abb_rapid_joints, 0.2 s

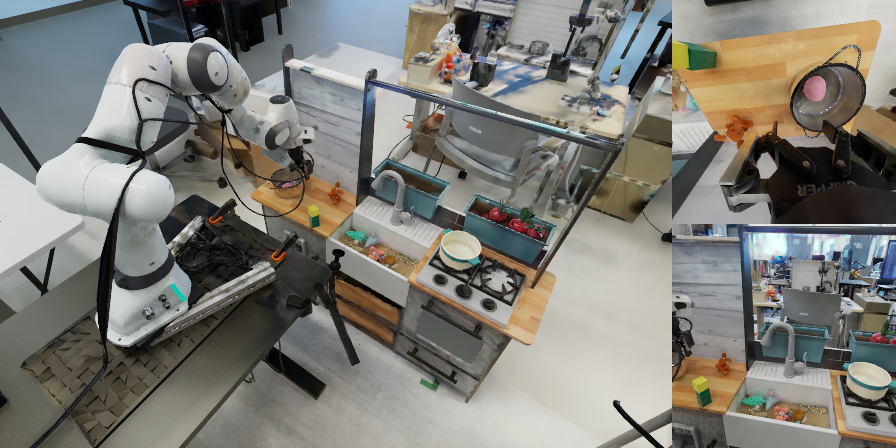R joints 24 56 -12 -97 18 162 5, 669 136 246, 16 -2 -99, 7 100 -1, 74. Camera -171 -677 1152, 56 42 -71, 60 -80 0
MoveAbsJ [24.0,56.0,-11.9,-96.9,17.9,161.5,5.0], vmax, fine, tool0;
g_MoveTo 74.4;

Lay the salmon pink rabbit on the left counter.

MoveAbsJ [19.6,51.9,-10.1,-102.3,18.5,161.5,0.8], vmax, fine, tool0;
g_MoveTo 74.6;
